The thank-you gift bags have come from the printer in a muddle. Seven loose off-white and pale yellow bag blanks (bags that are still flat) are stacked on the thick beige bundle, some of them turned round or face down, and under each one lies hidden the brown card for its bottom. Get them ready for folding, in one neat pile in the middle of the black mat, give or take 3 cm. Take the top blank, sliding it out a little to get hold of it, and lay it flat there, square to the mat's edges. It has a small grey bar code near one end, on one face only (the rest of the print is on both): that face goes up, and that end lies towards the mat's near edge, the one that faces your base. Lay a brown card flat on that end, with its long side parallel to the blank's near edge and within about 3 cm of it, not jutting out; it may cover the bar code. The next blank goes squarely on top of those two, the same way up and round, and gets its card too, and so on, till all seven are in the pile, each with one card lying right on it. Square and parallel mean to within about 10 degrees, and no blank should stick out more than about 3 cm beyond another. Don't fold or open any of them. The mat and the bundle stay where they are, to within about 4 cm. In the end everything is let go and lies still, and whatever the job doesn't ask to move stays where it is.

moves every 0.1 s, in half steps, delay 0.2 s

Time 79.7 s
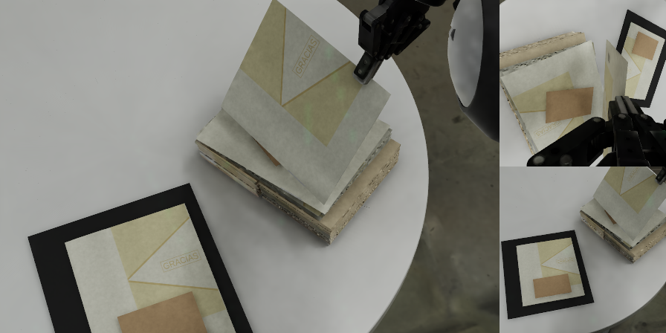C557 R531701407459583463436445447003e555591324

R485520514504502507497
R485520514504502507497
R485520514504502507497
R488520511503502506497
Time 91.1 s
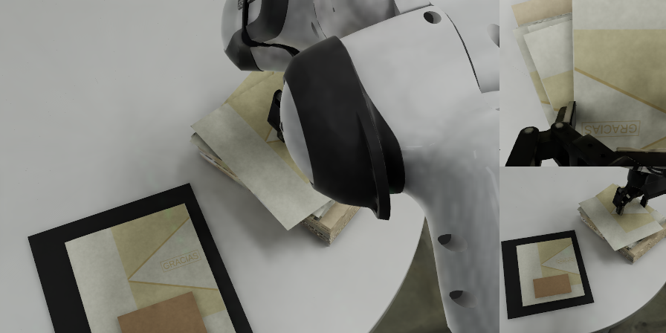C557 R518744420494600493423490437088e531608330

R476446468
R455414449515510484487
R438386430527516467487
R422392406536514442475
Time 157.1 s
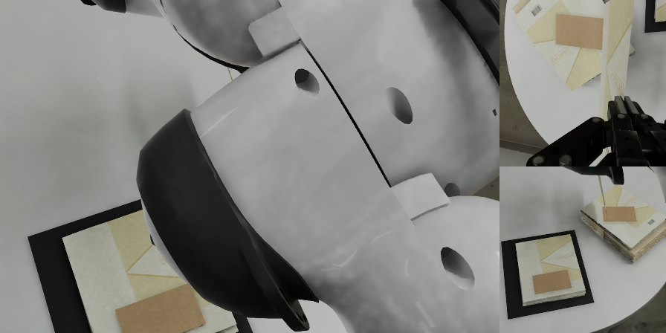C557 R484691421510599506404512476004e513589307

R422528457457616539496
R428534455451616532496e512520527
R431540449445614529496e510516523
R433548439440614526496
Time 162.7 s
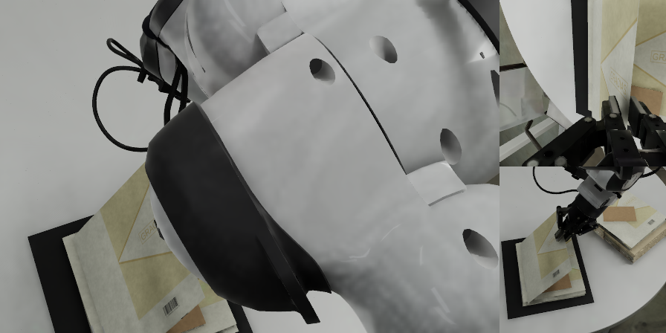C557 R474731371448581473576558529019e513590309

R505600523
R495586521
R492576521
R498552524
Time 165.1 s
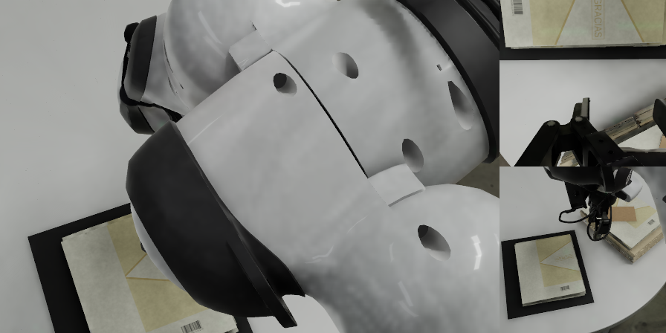C557 R495738391491599492455503589064e511594310

R519500556513362502506
R519500556511358503506
R519502559510354505500
R520502560510346505500
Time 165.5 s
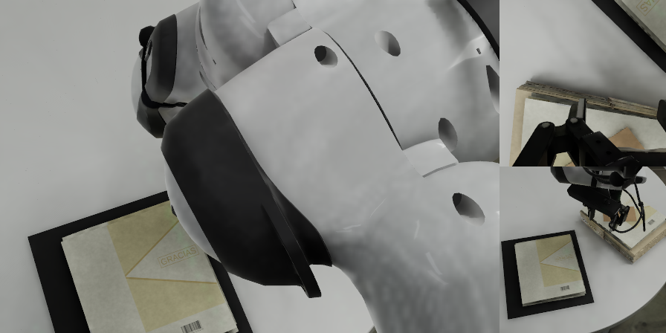C557 R499738397496600495407498536070e516594314

R522502565510342505500
R522504565508342503500
R520504566508342503500
R517508563506348503506e572530545
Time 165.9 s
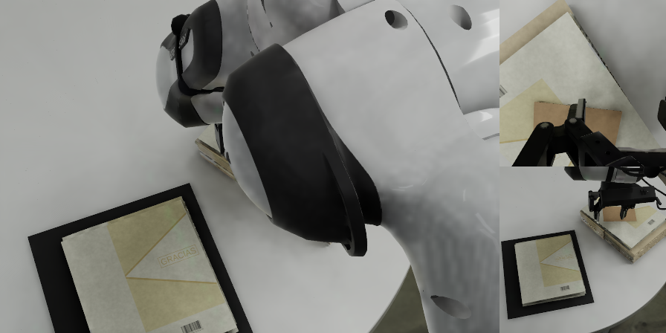C557 R504737404499600496409497458071e524595319

R516510561504354502506e569534545
R513512556503370503505
R512512554501384501500
R505512547501406501500
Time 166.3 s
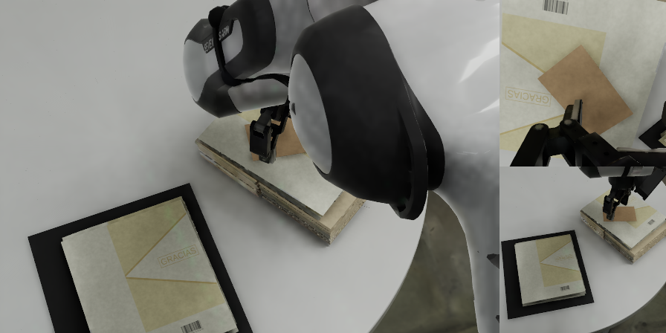C557 R508736410500600499465499406077e533596324

R500510541501424501500
R494520532501450501500
R492530527500470503500
R491546522500484503500
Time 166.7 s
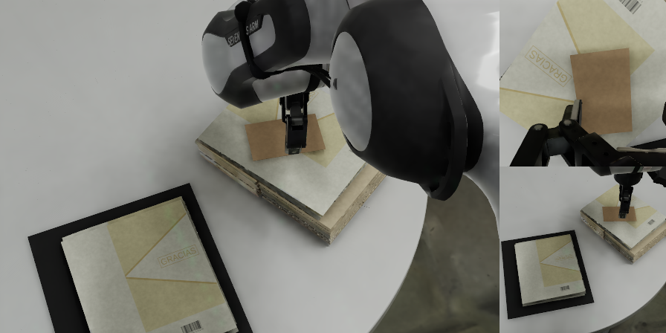C557 R511737414501600499511499401078e538599327

R489558521500492503500
R489554524501494501500
R489546526
R488530528506496503500
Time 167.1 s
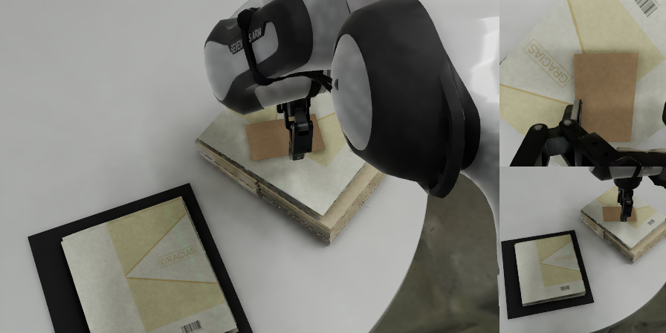C557 R512742414502600498519498402078e539602329

R488518528506498503500
R488510528506498503500
R489506526506498503500
R488506525506498503500
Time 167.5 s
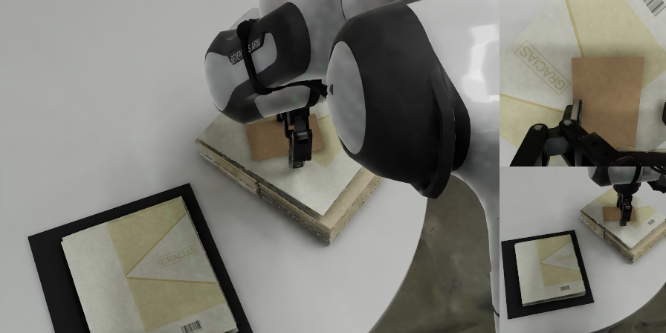C557 R512746414502600497520497402078e538605330

R489508524506498503500
R491508519
R494508514
R498506510
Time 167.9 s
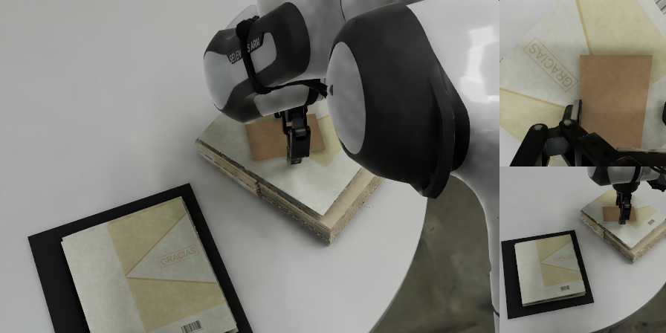C557 R511746416501600499521499402078e539606330

R498502504
hold
hold
R500498497
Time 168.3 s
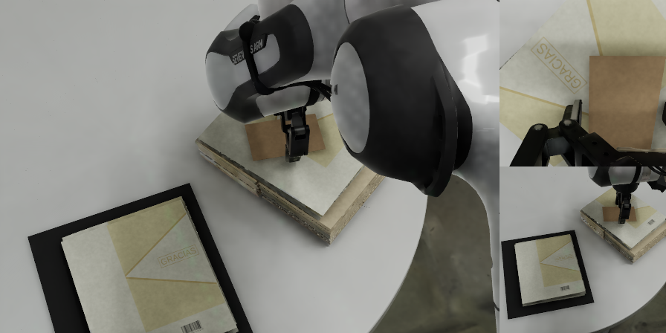C557 R510747418500600500521500402078e539607331

R500498497
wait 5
R502500496
R502502496
R502502496
R502504496
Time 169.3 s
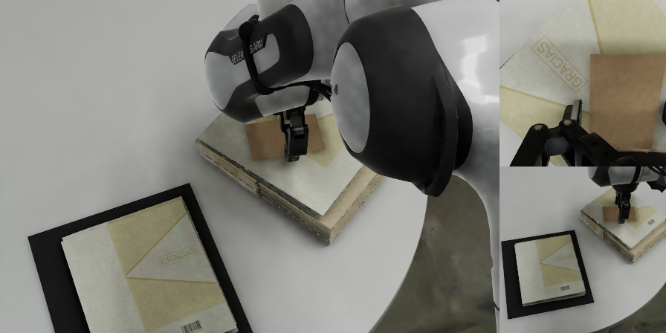C557 R510747418500600500520500402078e539607331

R502504496
R502504496
R502504496500500500470
R502504496500500500470
R502502496500500500473
R503504494499500499484
R502496493497500500486
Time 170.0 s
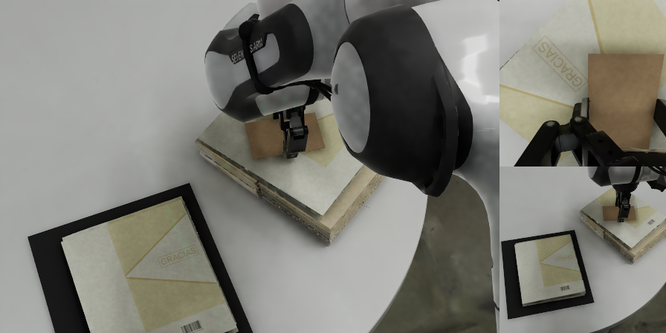C557 R510746418500600500520500402063e539607331

R502486493497500500486
R499464490497498500486
R498440486
R471434445497494500490
R447434402496492498490
R417444348494488497490
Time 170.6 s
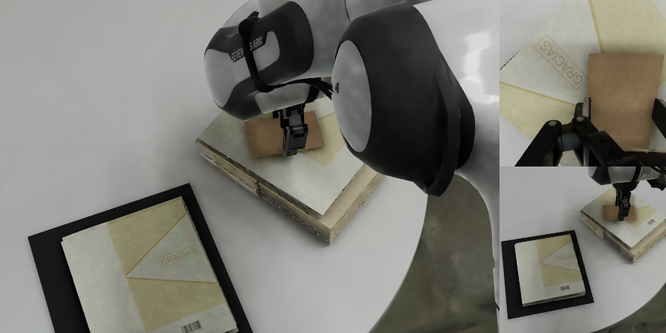C557 R509744418500600501521501402062e539605330

R397454315496486498490
R394464303497484497490
R402470305497484497490
R411484313497486497490
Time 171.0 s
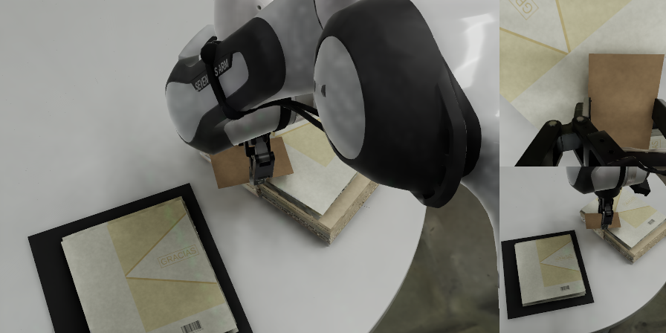C557 R496740399500600498527498404062e535596324

R415498320499486499490
R426514343499488499490
R435526362500488497490
R454540403501492499490
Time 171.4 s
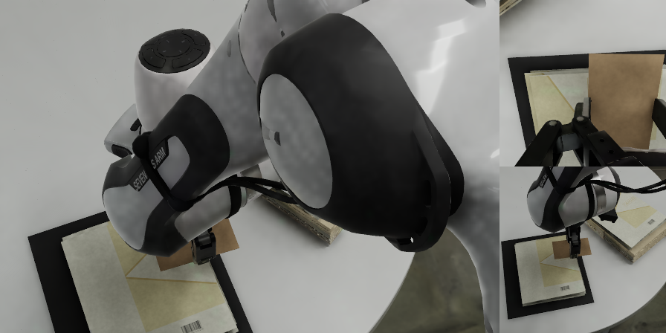C557 R479742370501600495534495406062e526589316

R470550438
R487556474
R497558497
R501548510
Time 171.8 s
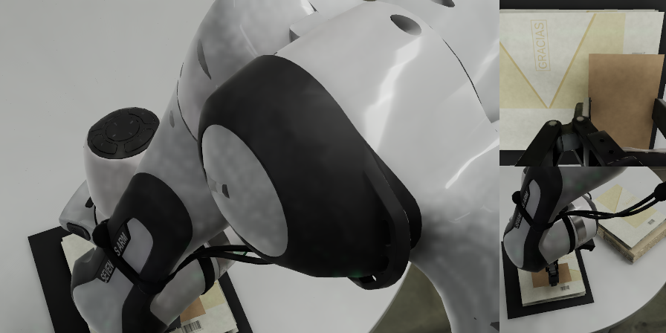C557 R470748352502600495539494408062e519590312

R498536518
R493520522
R489508524
R491500522
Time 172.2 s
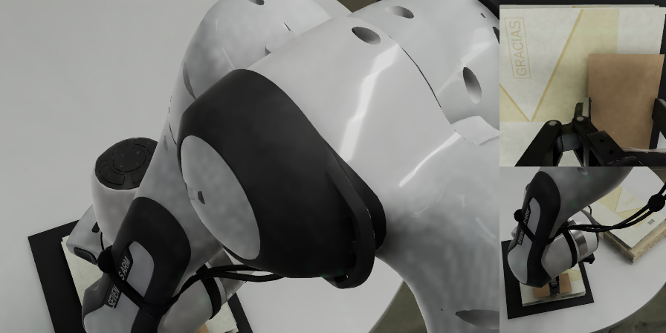C557 R471755349502600494539494408062e516594314

R489498521
R494498520
R494500520
R495500515
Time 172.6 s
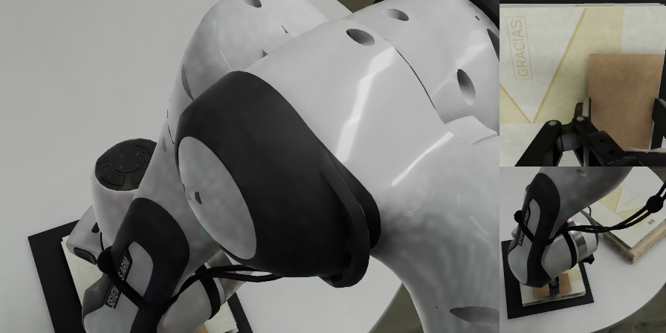C557 R471756350501600495538495408062e516595315

R495502510
R498502504
hold
hold
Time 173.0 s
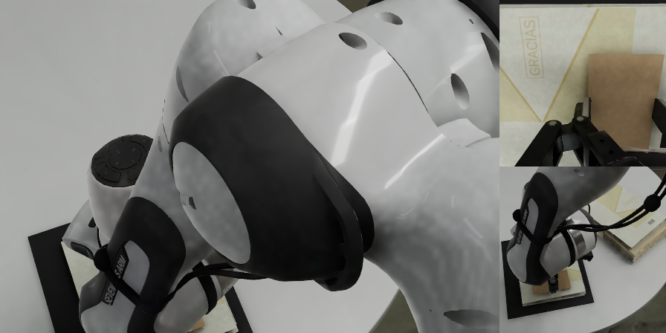C557 R470756352501600496539496408062e515595315

hold
hold
hold
hold
R501498499499498499514
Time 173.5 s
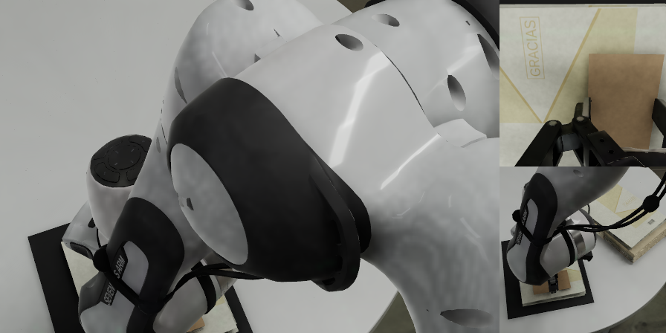C557 R470756352502600496539496408062e515596315

R501496499500498500514
R500476500500498500514
R499454499499500501506
R518438522497508506500
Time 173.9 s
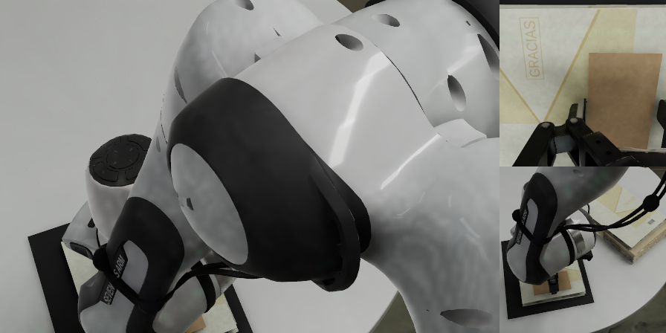C557 R470756352502600496539495408073e515595315

R534428542495516510500
R570428585488534517500
R600434617484548521500
R615438639484554518500
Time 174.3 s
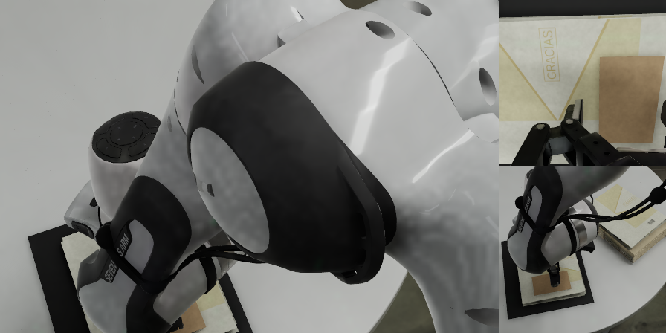C557 R471750358501600496534496406076e520593315

R610444649487556515500
R595446644490554510500
R575448637491554505500
R564460634491554502500
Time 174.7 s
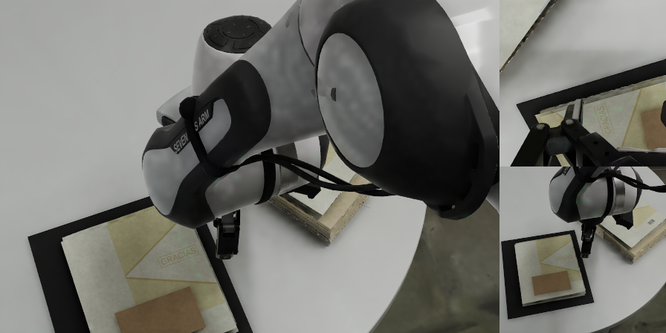C557 R492742380493599491506491401076e536590320

R563472635492556500500
R563498635493556498505
R564518637494558497505
R561538634496556496508
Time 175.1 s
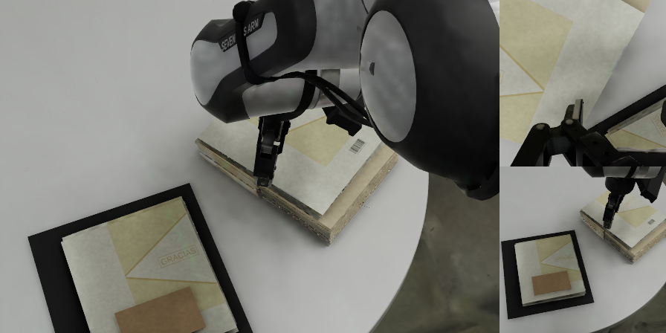C557 R505733401493599490478489403077e542592323

R559548631497554494505
R544556612499544496506
R530558595501534499500
R510560567501520501500
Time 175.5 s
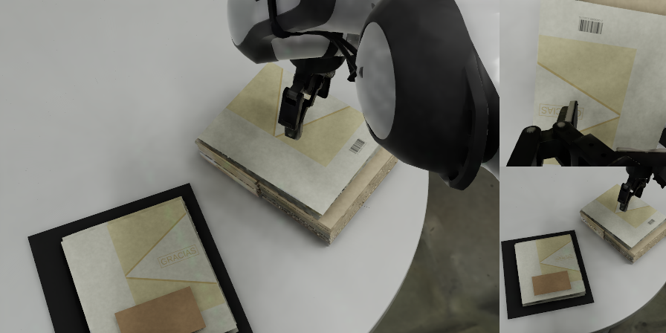C557 R518735419496599491452490413086e543602329

R498560545500512503500
R490552528500506506500
R489544518500504506500
R491528514500504506500
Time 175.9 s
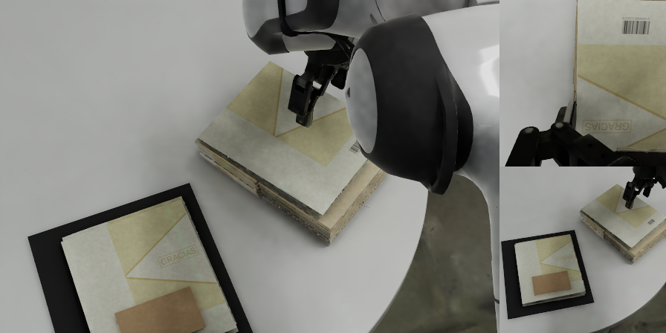C557 R522743428497600492443492418088e543613334

R490516512500504506500
R491508511500504506500
R491504508500504506500
R491504505500504506500
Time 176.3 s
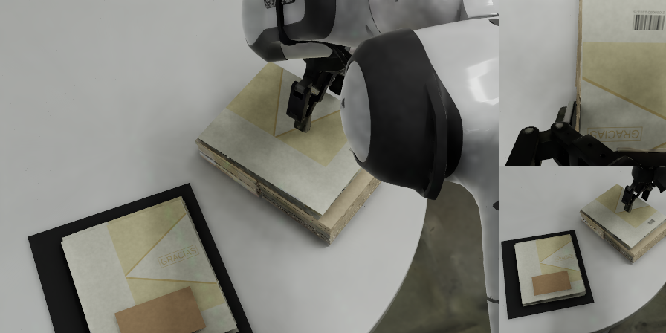C557 R522747429497600492443491418088e542617335

R491504505
R494506503
R497506503
R499504501
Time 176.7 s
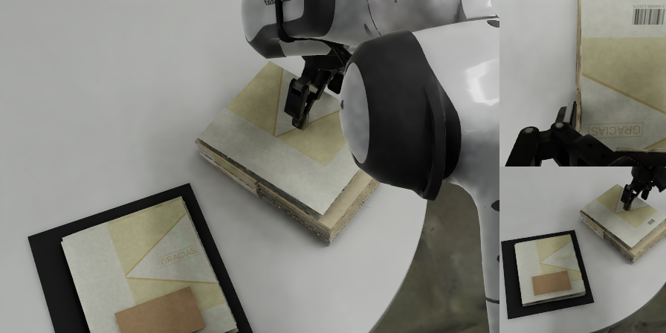C557 R521747429495600492441491419088e542618335

hold
hold
hold
hold
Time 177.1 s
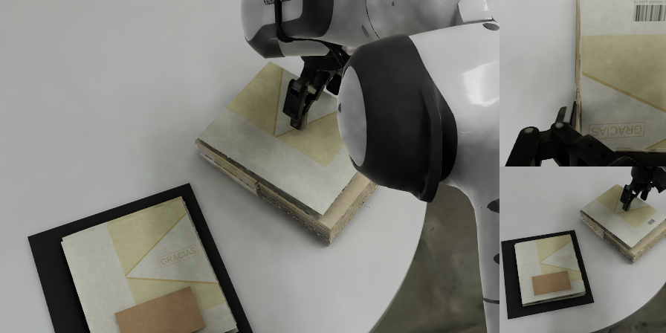C557 R521748430494600492441490420088e542619335

hold
hold
R499498496
R497498494
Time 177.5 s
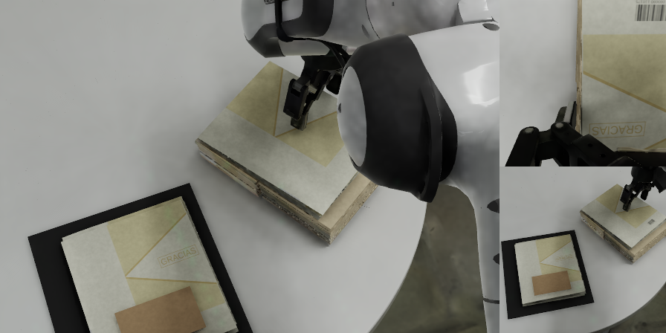C557 R521748430494600492442490419088e542619335

R495498491
R495498488
R492498486
R492498483
R492498480
R494498479
R494496476
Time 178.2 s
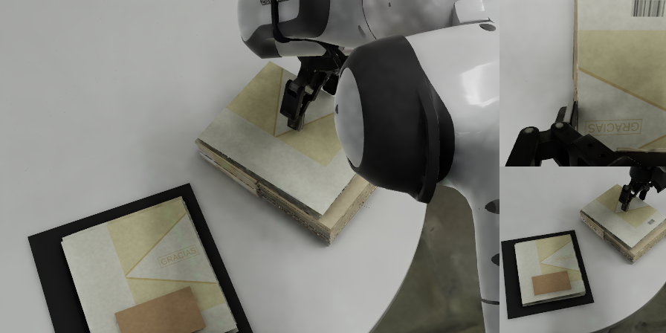C557 R520748429494599492442490419088e541619335

R494494476
R494492476
R493490474
R491490473
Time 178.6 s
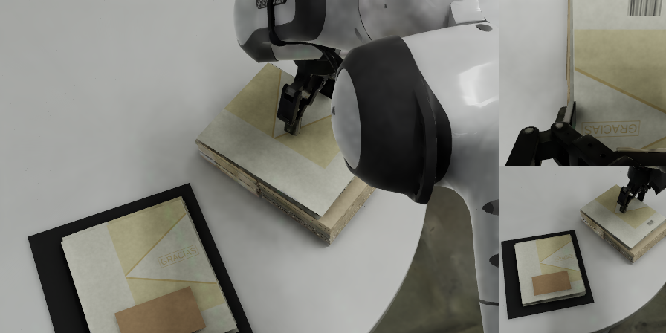C557 R518749428494599491443489419088e541618335

R490490471
R490488468
R489488467
R489488467
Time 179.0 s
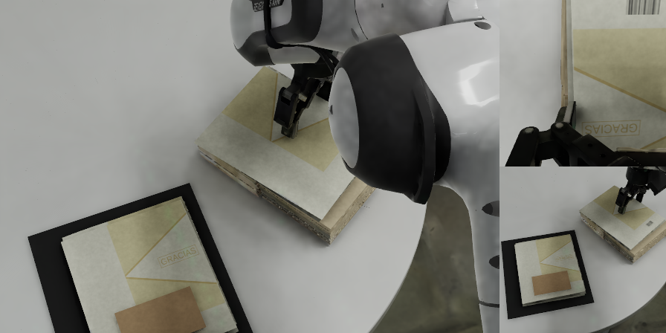C557 R517749427494599491443489418088e540617335

R489488467
R490486468
R491486470
R491480470
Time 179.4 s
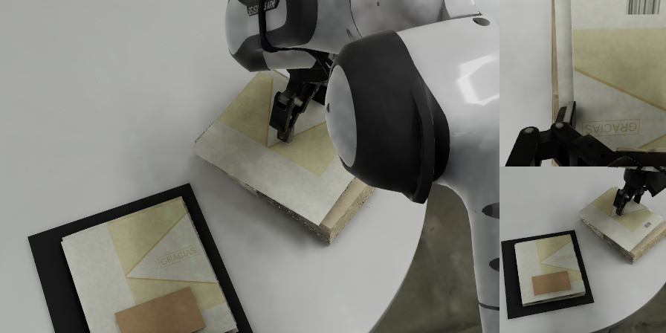C557 R516748425494599491444489418088e539616334

R493476471
R487460466
R483446461
R452410449519516485488
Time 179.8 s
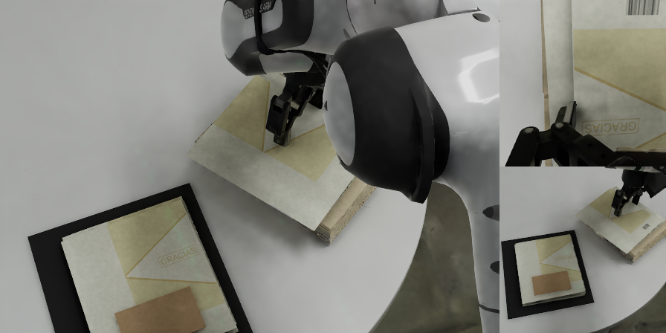C557 R515748423494599490444489418088e538613333

R425380439536528472488
R410386426553528454477
R427412424545520461486
R435436418548518458487
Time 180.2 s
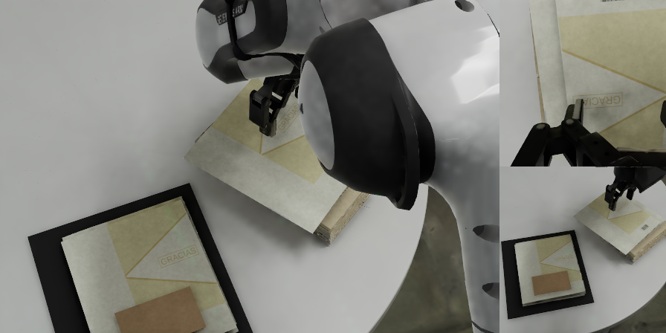C557 R508738421502600501437502422075e532605327

R473462435539514469500
R485482440548512458488
R480494434556508451488
R489510423560504447483
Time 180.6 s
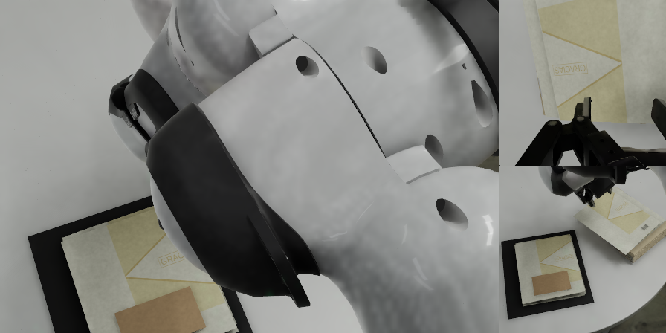C557 R495728413525594522436533431060e510596310

R492526415561498449492
R522556398558484454488
R555578392554474458495
R575582401544470468492
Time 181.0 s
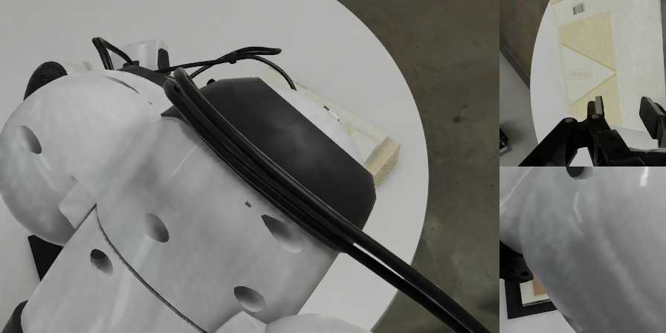C557 R491727402549575545448566446041e490602289

R580576415535470476500
R566550450522480485500
R552528477512488492500e485558454
R539514492503496497500
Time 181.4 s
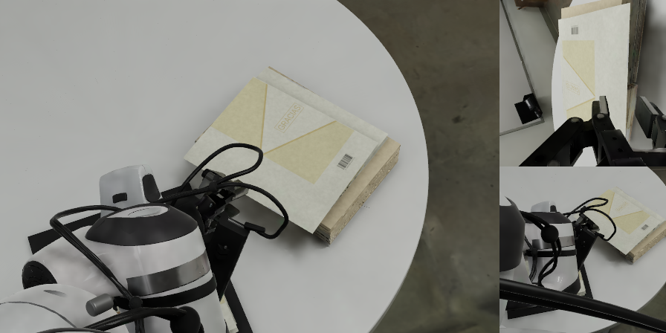C557 R495737386552553567468584457033e475621264

R531508496
R529510493494502505500
R529516487493502504500
R528518483493502504500
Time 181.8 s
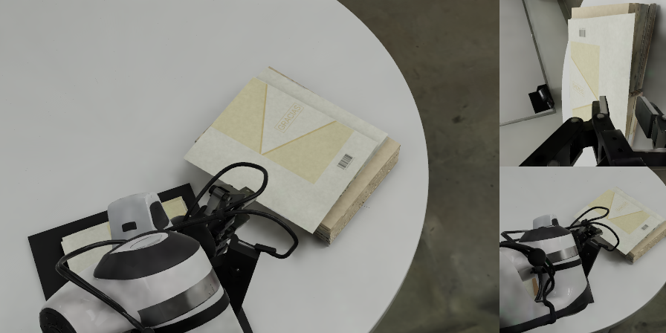C557 R497737386551547572473588462033e473629258

R521514481494502503500
R511510482494502503500
R501506486
R496504490
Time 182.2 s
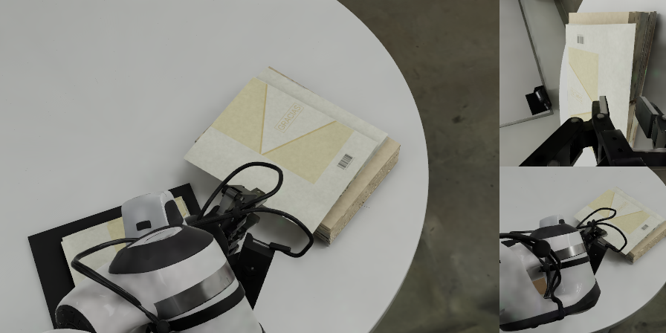C557 R501739386550549571472587460033e473628259

R499500496
R500500500
R503500503
R503500503
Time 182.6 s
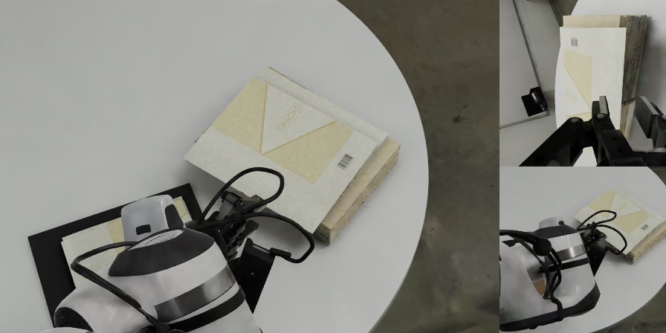C557 R500740384550551570471586459033e473627259

hold
hold
hold
hold
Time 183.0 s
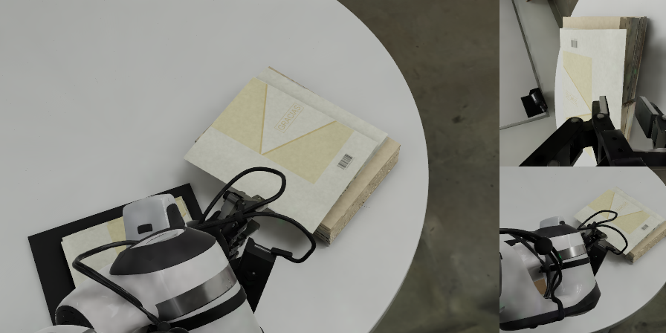C557 R501740384550551570470586459033e473627260

R508506509501496499500
R518512513501494499500
R525520524501492499500
R530526532503492500500
R530526541503494500500
R525524548504496502500
R515522549504496502500
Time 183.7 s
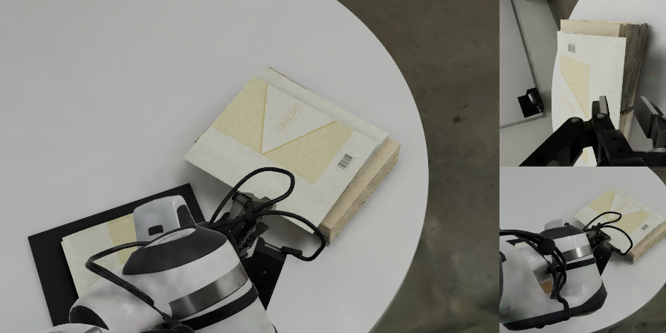C557 R505742385550551570472586457033e473629261

R507518548506494503500
R501516543506494503500
R499512537507494502500
R496508528507494502500
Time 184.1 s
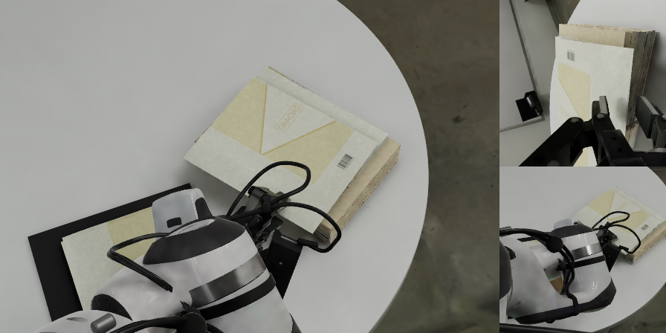C557 R509745389550552569472586456033e473634265

R492504524506494503500
R491502519506494503500
R491500519506496503500
R491496517507496502467
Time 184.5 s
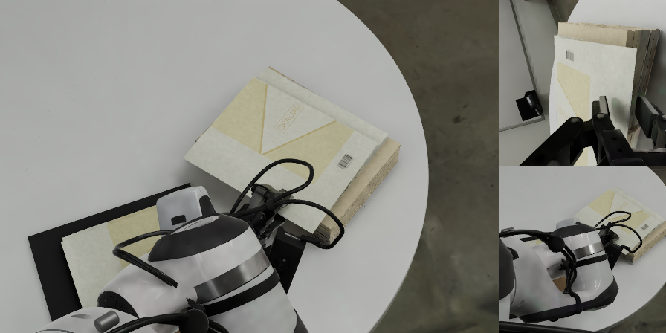C557 R509747391550551570472586457033e473636266

R491494517507496502467
R492480512510496496471
R494466511514496495481
R495444513519496491488
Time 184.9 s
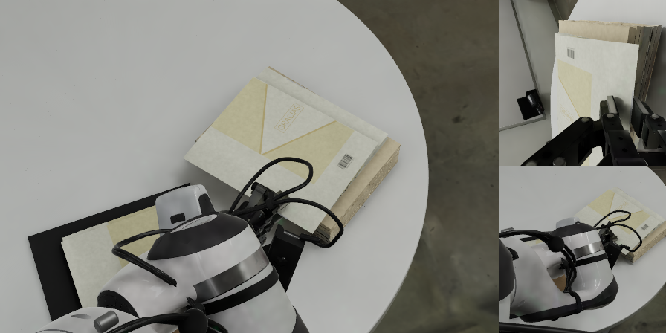C557 R509746392550551570472586457016e473636266

R500430511522496488489
R504416510519496488491
R507406507516496491493
R514404512514518492500
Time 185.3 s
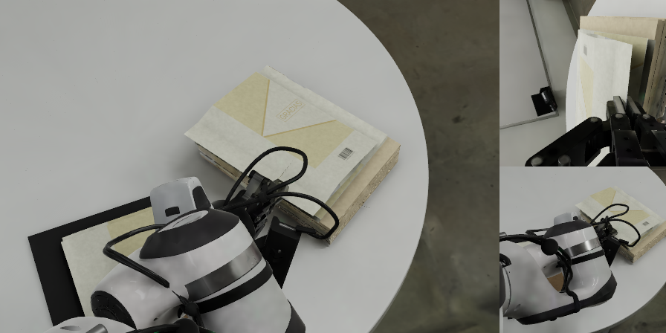C557 R509739394551544574476590463005e473636263

R522400518513538491500e513404540
R515430511507536496500e512408546
R501462504499524501497
R499488499494514505497
